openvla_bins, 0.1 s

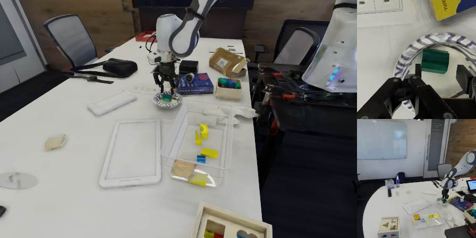R -57 -142 934, -2 79 61, 95 21 -23, 52. Camera 510, 0 -80 -60

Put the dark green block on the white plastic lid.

128 130 129 128 130 128 151
